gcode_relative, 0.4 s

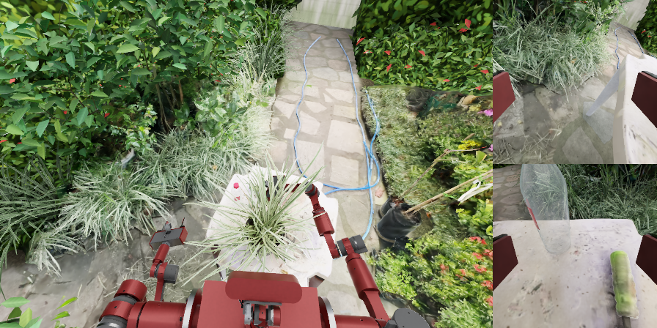R 685 4 146, 23 84 -49, 96 -28 -1, 92. L 460 424 136, 93 1 -38, 12 -95 27, 92. Camera -84 27 1285, 64 4 -77, 6 -100 0

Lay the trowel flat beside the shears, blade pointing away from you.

T1 G91 G1 X10.2 Y-102.7 Z-40.6 A-10.2 B2.9 C-8.2 S92.0
